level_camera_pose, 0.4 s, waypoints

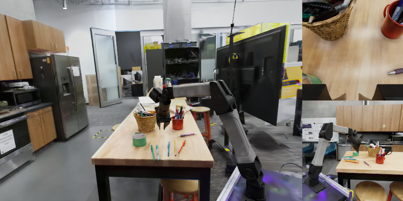R 48 337 893, -9 77 63, 100 5 8, 23. Camera 425, -1 19 98, 100 4 0
R512584473491577563600505508023

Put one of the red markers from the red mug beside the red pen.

R529578495506543590598481503024
